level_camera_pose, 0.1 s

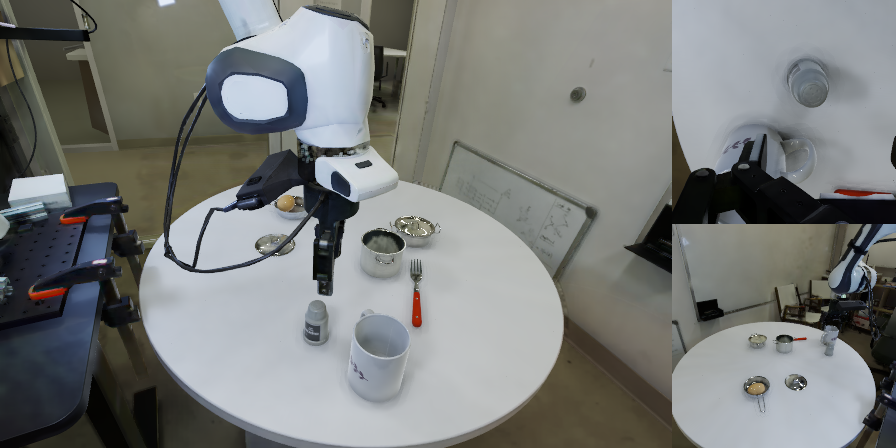R 11 339 415, 3 100 1, 14 -2 99, 88. Camera 475, 3 51 86, 100 -6 0
R503585354503600501514498599088

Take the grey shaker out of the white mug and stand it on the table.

R498578353500600500513500599088
